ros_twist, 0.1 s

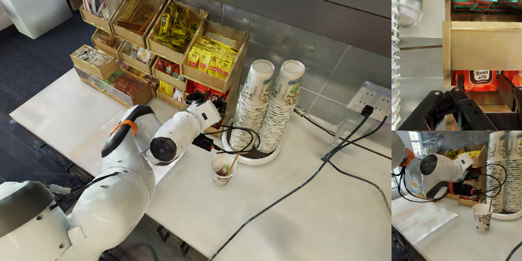R 692 -195 200, 93 11 -35, -12 99 0, 49. Camera 170 -472 836, 47 32 -82, 57 -83 0

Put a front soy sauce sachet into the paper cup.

twist: {linear: {x: 0.000, y: -0.003, z: -0.006}, angular: {x: 0.00, y: 0.00, z: 0.00}}
gripper: {position: 0.041}
